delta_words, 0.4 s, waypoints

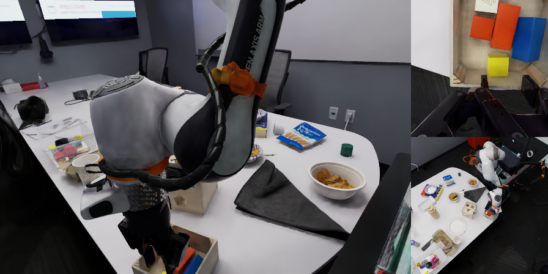R -118 398 299, 0 100 1, 90 0 -43, 44. Camera 483, -3 42 91, 100 8 0

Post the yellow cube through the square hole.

R left 2 down 25 away 4 tipaway 0
